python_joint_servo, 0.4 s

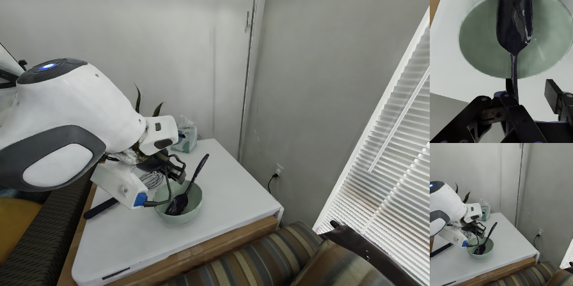R joints -11 36 11 -127 12 196 -18, 658 -22 137, 54 2 -84, -1 100 1, 41. Camera 403 -303 439, 77 46 -45, 53 -84 5
arm.servo_j([-0.192, 0.630, 0.193, -2.225, 0.214, 3.420, -0.317])
arm.gripper.move(0.041)

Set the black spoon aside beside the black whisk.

arm.servo_j([-0.205, 0.663, 0.201, -2.194, 0.190, 3.442, -0.329])
